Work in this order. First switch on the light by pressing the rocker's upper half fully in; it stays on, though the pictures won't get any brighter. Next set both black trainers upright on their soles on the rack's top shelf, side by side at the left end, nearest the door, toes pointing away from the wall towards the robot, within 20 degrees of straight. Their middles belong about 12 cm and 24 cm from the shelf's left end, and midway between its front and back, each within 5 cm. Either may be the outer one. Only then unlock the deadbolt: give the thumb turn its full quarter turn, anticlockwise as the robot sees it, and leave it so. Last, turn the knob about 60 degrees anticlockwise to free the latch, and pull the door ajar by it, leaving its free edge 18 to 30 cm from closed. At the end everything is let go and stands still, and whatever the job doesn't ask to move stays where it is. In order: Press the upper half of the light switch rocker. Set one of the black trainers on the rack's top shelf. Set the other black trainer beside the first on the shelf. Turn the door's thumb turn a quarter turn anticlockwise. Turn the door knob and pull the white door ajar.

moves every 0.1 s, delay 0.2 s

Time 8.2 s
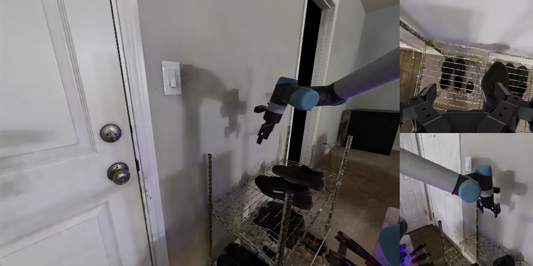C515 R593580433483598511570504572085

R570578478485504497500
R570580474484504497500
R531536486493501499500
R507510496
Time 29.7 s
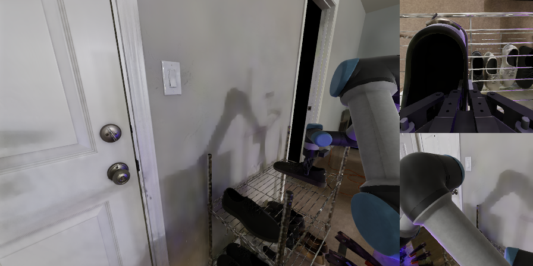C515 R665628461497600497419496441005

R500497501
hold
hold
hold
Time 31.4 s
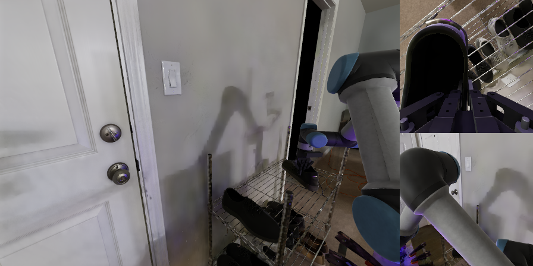C515 R652627458497600500400497502005

R483501495500515500494
R483501495500515500494
R483500495500516500494
R483500495500516500494
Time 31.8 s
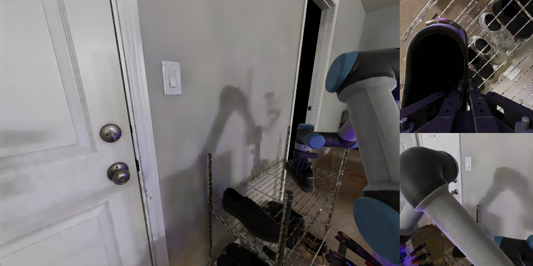C515 R647627457497600500402497518005

R483500495500516500494
R483501496500515500494
R484501495500515500494
R484501495501515500494
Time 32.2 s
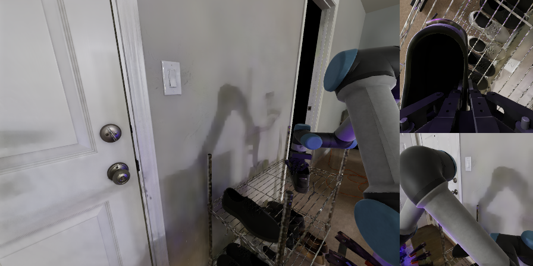C515 R641627455497600501407497537005

R484500495501515500494
R483500496500516500494
R483500496500516500494
R483501495500516500494
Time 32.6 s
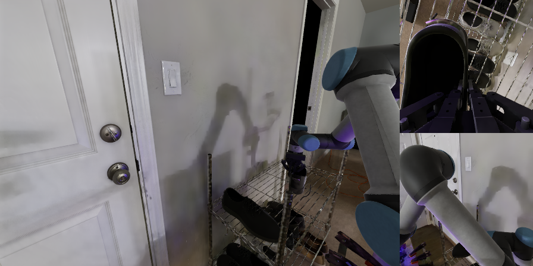C515 R635627454497600502416496554005

R484501494500515500494
R484501495500515500494
R484501495500515500494
R484501495500516500494
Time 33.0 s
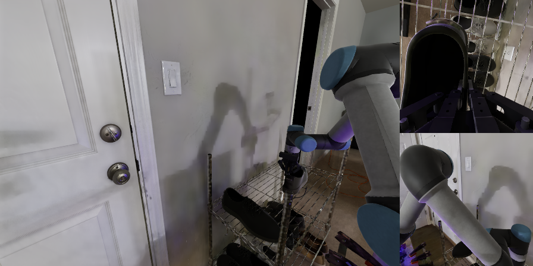C515 R629627452497600503430496571005

R484501495500516500494
R484500495500515500494
R484500495500515500494
R484500494499515500494
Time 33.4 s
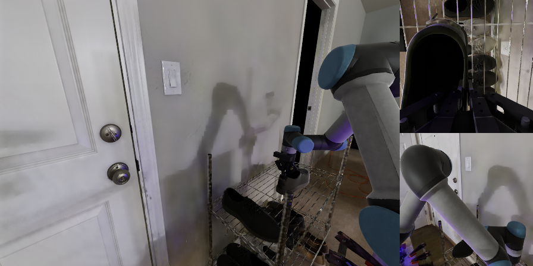C515 R623627451498600503445496584005

R484501494500516500494
R484501495500515500494
R484501495500515500494
R484501495499515500494
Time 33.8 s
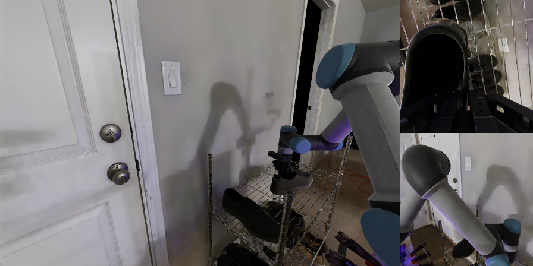C515 R617627449498600504462496593005

R484501494500516499494
R484501494500516499494
R484501494500516499494
R484501495499515500494
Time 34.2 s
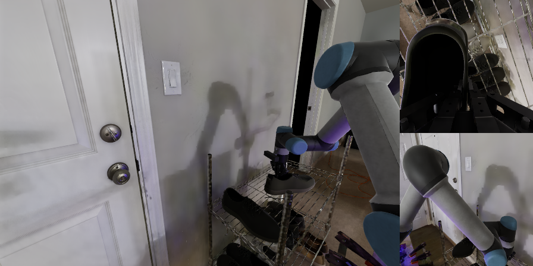C515 R612627448499600504479496598005

R484501495499515500494
R485501495500515500494
R484501495500516500494
R485501495500516500494
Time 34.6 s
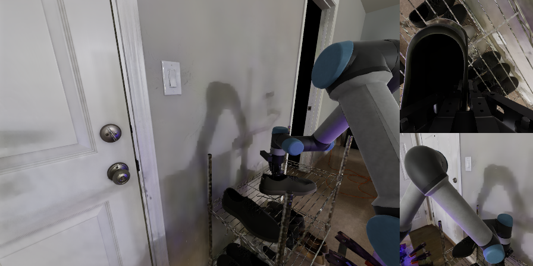C515 R606627446500600503500497600005

R484501495500516500494
R485501495500515500494
R484501494500515500494
R484501494499515500494
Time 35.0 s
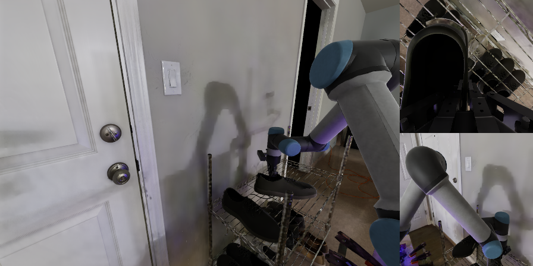C515 R600627445500600504520496598005

R484501494499516500494
R484501495500516500494
R484502495500516499494
R484503495500515499494
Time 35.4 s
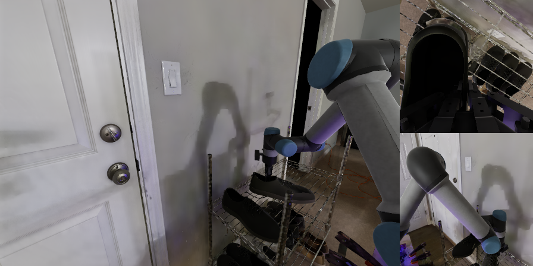C515 R594627443501600503539497592005

R485503495499515500494
R485506494499515500494
R485508494499516500494
R485510494499516500494
